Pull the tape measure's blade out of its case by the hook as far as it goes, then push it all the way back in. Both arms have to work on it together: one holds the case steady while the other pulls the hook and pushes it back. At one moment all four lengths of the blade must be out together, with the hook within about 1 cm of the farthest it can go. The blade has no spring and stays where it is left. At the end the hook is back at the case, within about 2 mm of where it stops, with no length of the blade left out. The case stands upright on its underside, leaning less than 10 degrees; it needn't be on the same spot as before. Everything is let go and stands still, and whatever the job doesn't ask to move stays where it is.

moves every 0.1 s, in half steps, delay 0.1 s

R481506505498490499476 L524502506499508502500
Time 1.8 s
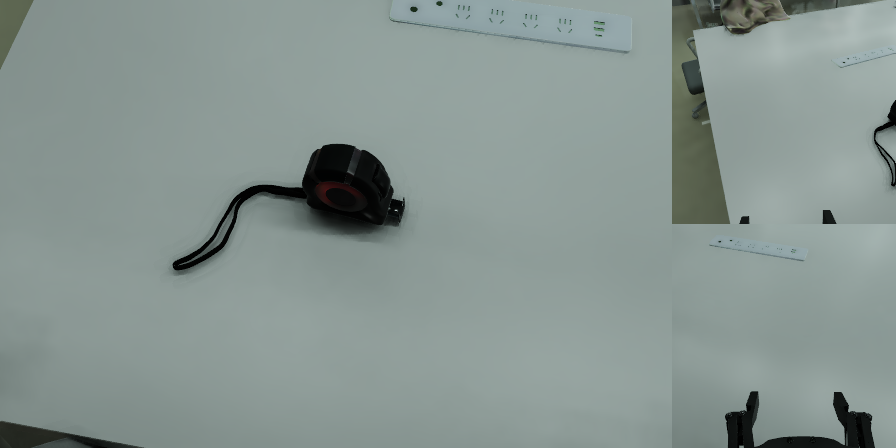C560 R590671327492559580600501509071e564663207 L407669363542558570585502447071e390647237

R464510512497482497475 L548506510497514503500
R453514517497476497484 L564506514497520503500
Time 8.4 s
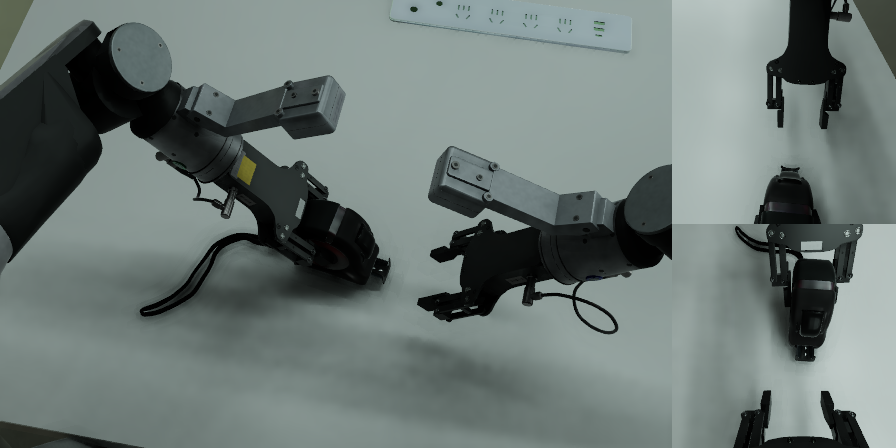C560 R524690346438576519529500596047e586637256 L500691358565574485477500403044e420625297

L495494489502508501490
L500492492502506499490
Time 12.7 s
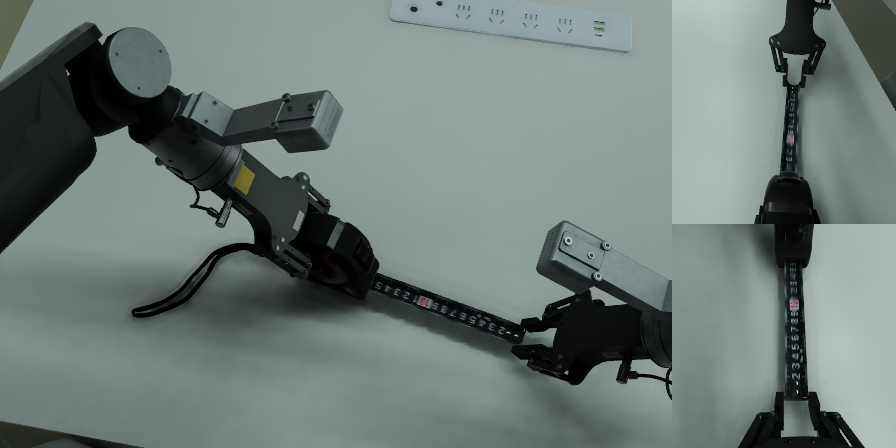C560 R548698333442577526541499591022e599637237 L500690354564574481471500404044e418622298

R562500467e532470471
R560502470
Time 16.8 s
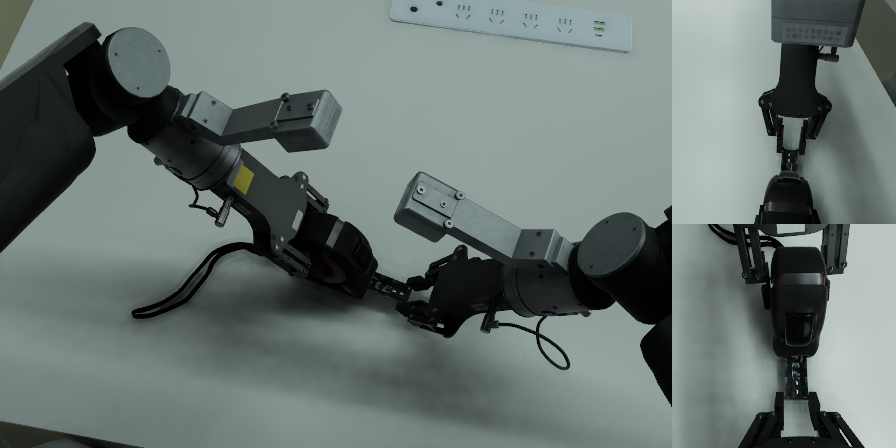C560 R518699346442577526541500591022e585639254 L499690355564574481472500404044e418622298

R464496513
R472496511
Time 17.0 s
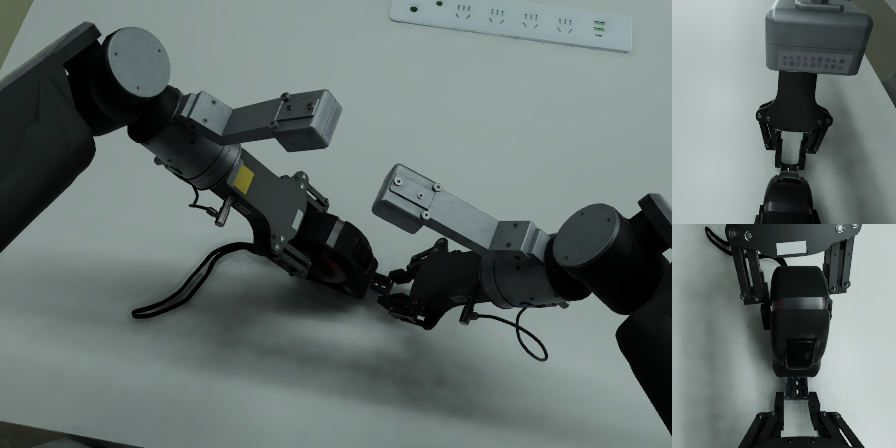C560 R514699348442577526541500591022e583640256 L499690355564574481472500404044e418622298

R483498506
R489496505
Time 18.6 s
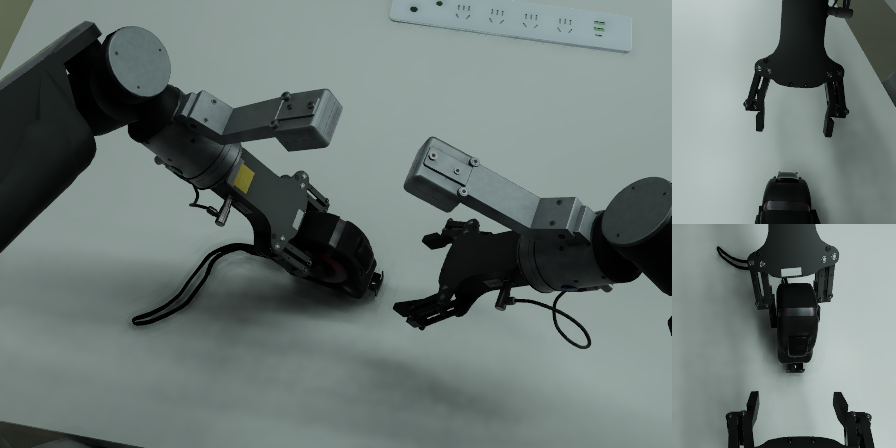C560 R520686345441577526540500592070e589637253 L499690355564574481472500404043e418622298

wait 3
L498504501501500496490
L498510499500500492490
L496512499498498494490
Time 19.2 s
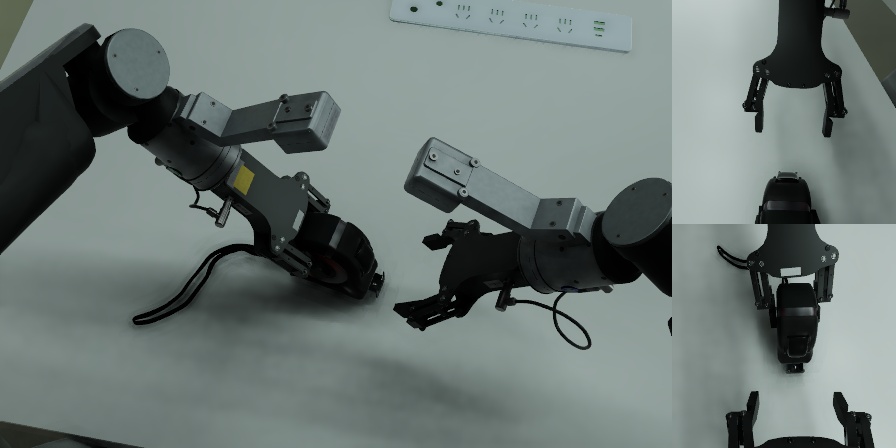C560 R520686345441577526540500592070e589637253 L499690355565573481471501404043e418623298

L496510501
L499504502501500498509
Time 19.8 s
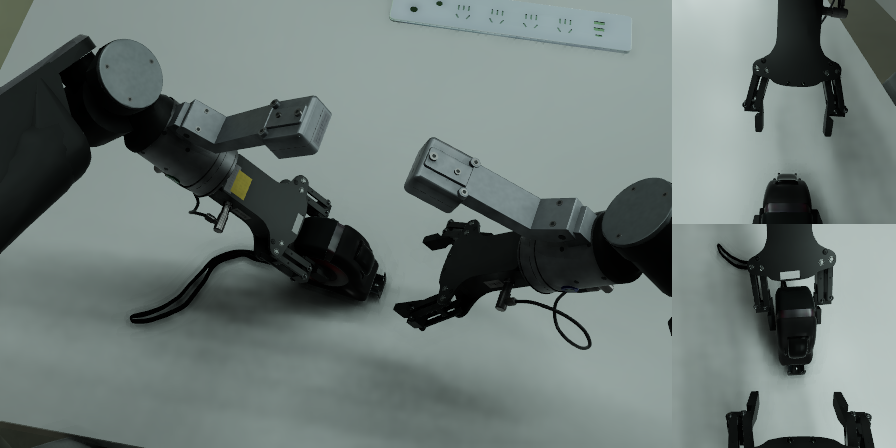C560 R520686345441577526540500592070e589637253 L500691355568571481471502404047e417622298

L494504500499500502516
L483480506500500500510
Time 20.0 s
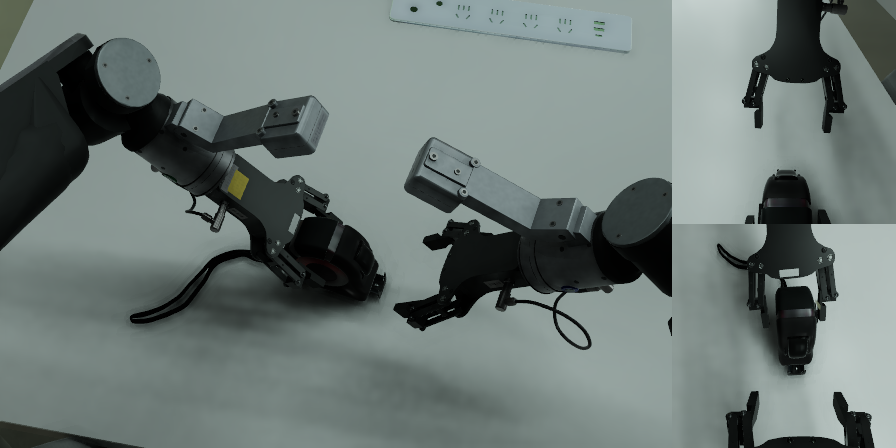C560 R520686345441577526540500592070e589637253 L499692355567572481471502404065e417622298

L470458510
L444428525
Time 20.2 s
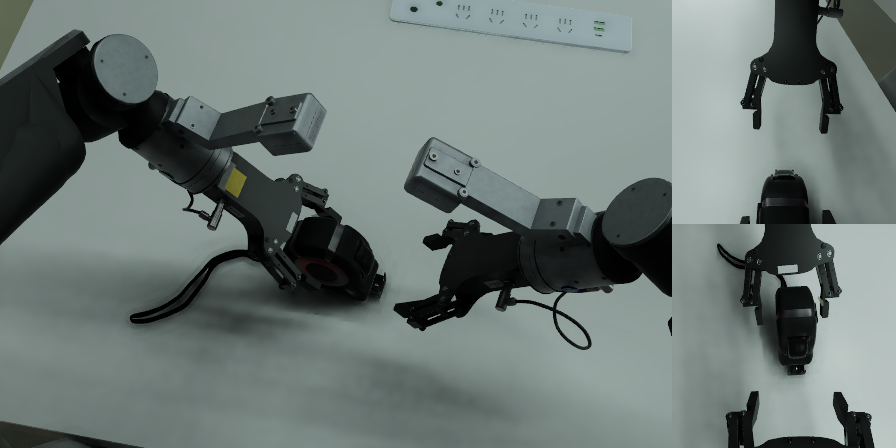C560 R520686345441577526540500592070e589637253 L497689355567572480470502405070e416621298

L433408530e458442505
L457438524e472456505
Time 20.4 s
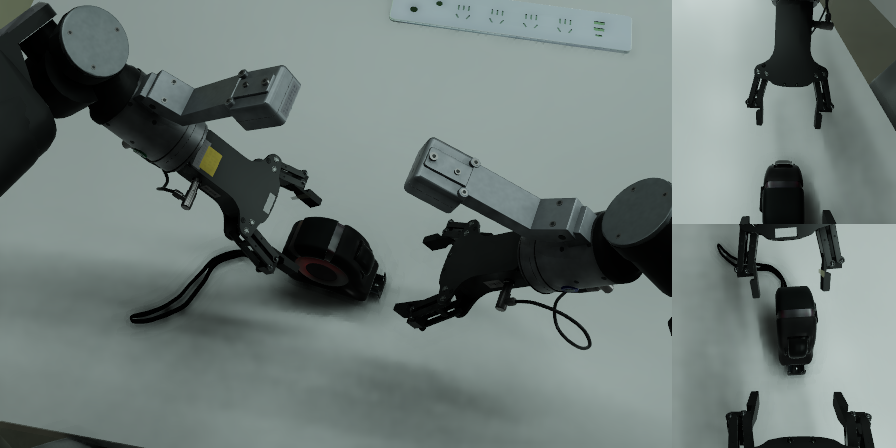C560 R520686345441577526540500592070e589637253 L492682357567571480470501404070e413617298

L480482511
L497502497
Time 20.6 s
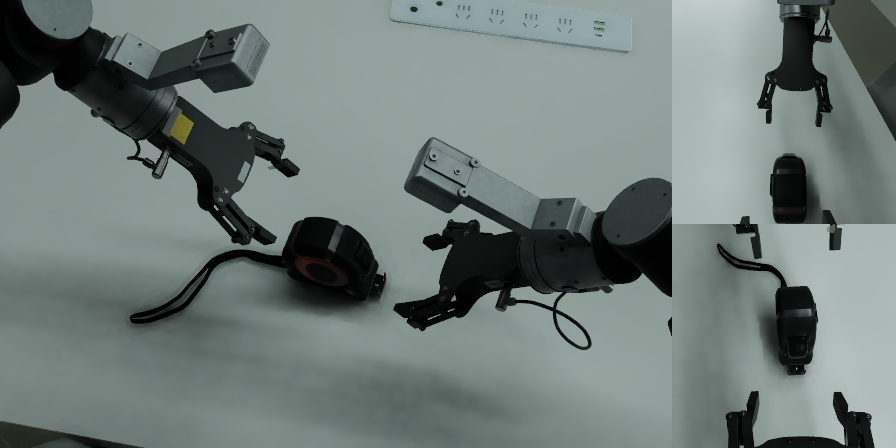C560 R520686345441577526540500592070e589637253 L488676359568571482471502404070e410613299

hold
hold
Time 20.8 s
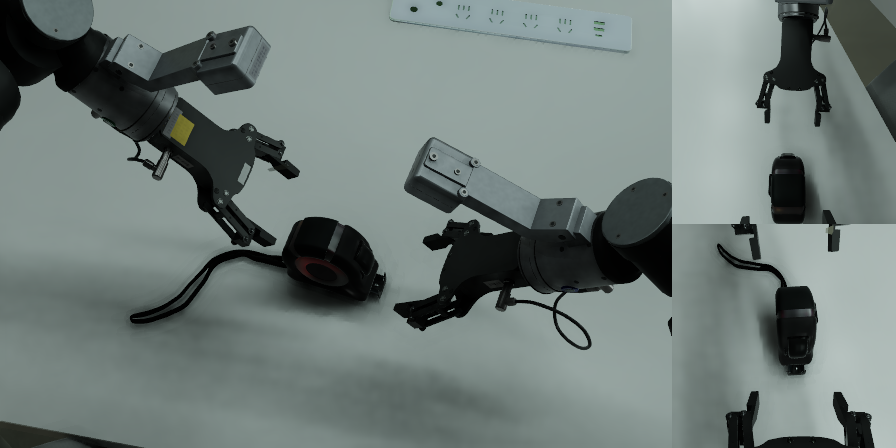C560 R520686345441577526540500592070e589637253 L488676359567571481471502404070e410613299

hold
hold
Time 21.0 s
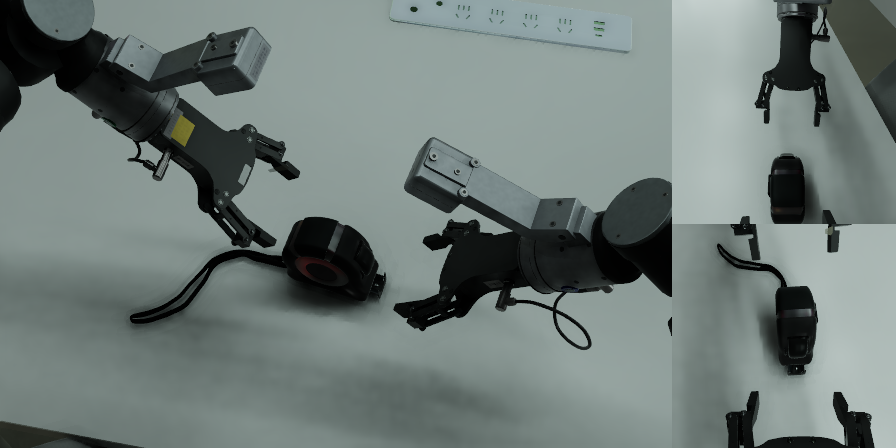C560 R520686345441577526540500592070e589637253 L488676359567571481471502404070e410613299

hold
hold
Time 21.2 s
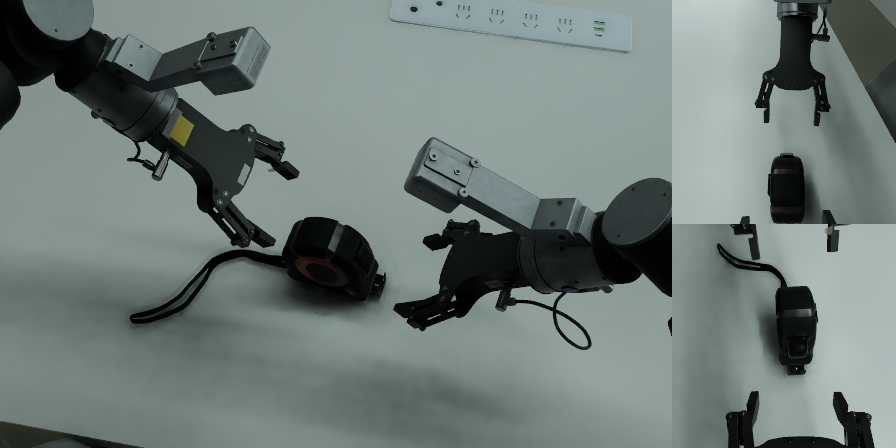C560 R520686345441577526540500592070e589637253 L488676359567572481471502404070e410613299

hold
hold
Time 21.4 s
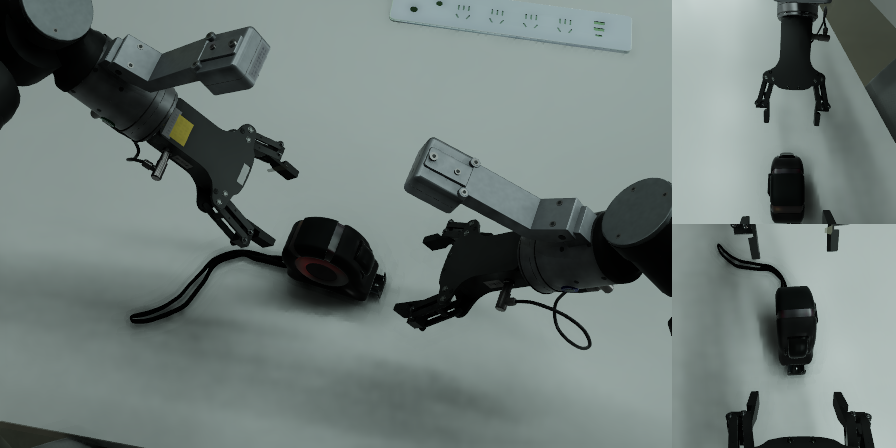C560 R520686345441577526540500592070e589637253 L488676359567572481471502404070e410613299

hold
hold
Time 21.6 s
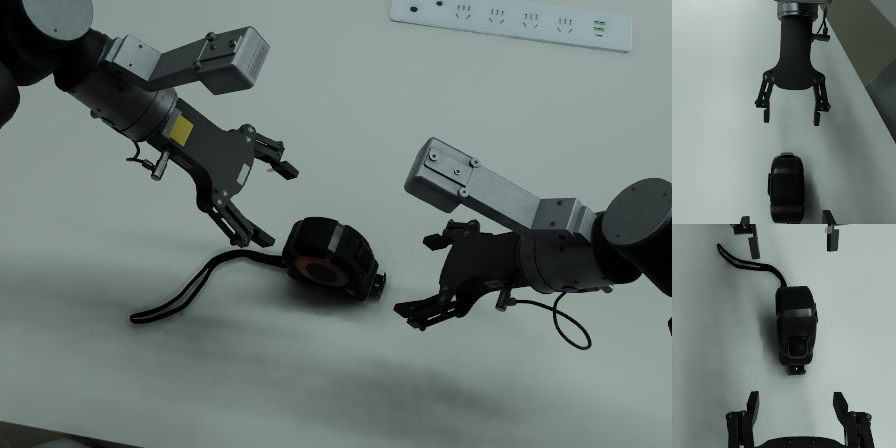C560 R520686345441577526540500592070e589637253 L488676359567572481471502404070e410613299

hold
hold
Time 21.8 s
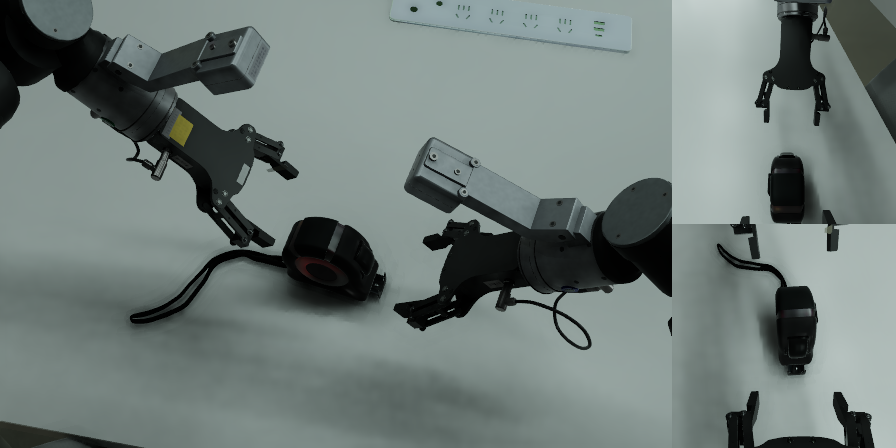C560 R520686345441577526540500592070e589637253 L488676359567572481471502404070e410613299

hold
hold
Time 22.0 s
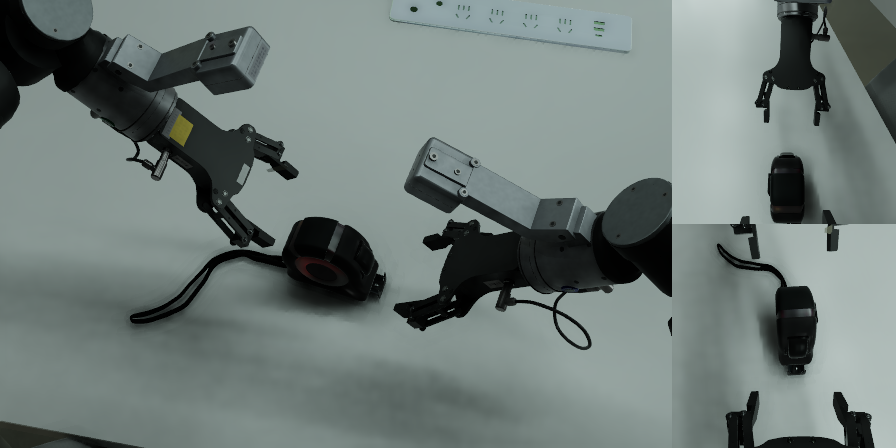C560 R520686345441577526540500592070e589637253 L488676359567572481471502404070e410613299

hold
hold
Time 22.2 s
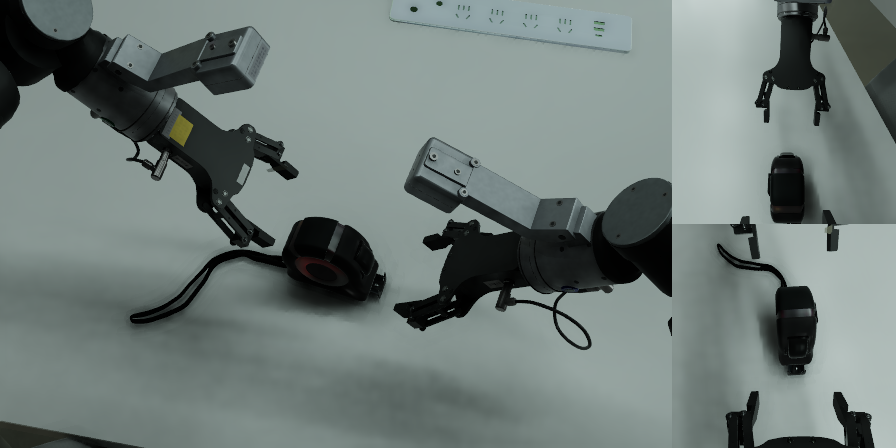C560 R520686345441577526540500592070e589637253 L488676359567572481471502404070e410613299

done
